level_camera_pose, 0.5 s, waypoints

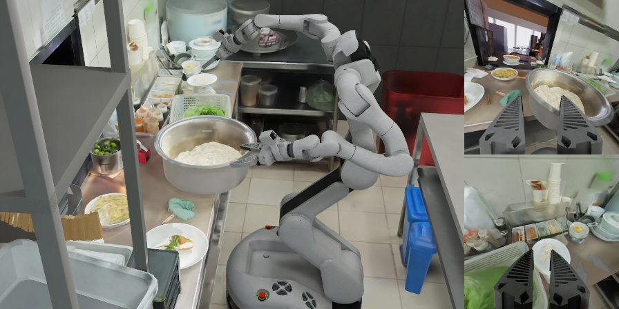R -131 1221 2773, -65 69 32, 44 0 90, 43. L 25 1257 1956, -82 38 42, 37 -21 91, 97. Base. Camera 1491, 0 54 84, 100 0 0
R467805943435569532544500590043 L506814739418538542537479591097 B500500500

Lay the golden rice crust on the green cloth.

R469800939431562538549501587044 L497815755435542563566489575079
